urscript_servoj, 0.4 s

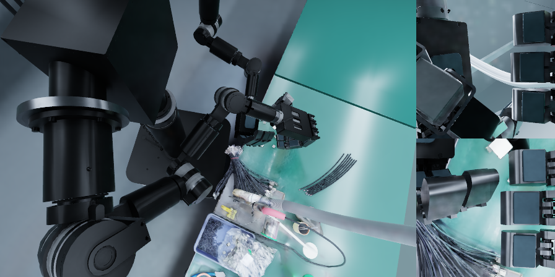R joints 130 -105 -128 -64 139 -71 -135, 467 9 201, -39 -8 -92, -78 55 29, 12, tips -112 -70 127, -94 -91 117, -66 -105 116, -44 -123 112. L joints -84 -81 -90 84 -71 -65 59, 459 -8 202, 63 -29 72, -44 -90 3, 26, tips -113 69 128, -97 98 126, -75 118 127, -51 135 118. Torso joints 42. Base. Camera 254 -320 920, -6 31 -95, 98 19 0
servoj([2.2681, -1.8331, -2.2371, -1.1174, 2.4190, -1.2348, -2.3513]) # right
rq_move(228) # right
set_thumb([-0.112, -0.070, 0.127]) # right
set_index([-0.094, -0.091, 0.117]) # right
set_middle([-0.066, -0.105, 0.116]) # right
set_ring([-0.044, -0.123, 0.112]) # right
servoj([-1.4740, -1.4095, -1.5638, 1.4635, -1.2409, -1.1322, 1.0235]) # left
rq_move(197) # left
set_thumb([-0.113, 0.069, 0.128]) # left
set_index([-0.097, 0.098, 0.126]) # left
set_middle([-0.075, 0.118, 0.127]) # left
set_ring([-0.051, 0.135, 0.118]) # left
set_torso([0.042])
set_base([0.000, 0.000, 0.0000])

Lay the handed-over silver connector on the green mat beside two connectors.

servoj([2.2719, -1.8385, -2.2363, -1.1123, 2.4183, -1.2388, -2.3518]) # right
rq_move(230) # right
set_thumb([-0.112, -0.071, 0.126]) # right
set_index([-0.094, -0.092, 0.117]) # right
servoj([-1.4484, -1.4352, -1.5710, 1.5064, -1.2265, -1.1238, 0.9280]) # left
rq_move(198) # left
set_thumb([-0.112, 0.068, 0.129]) # left
set_middle([-0.074, 0.118, 0.126]) # left
set_base([0.000, 0.000, -0.0001])
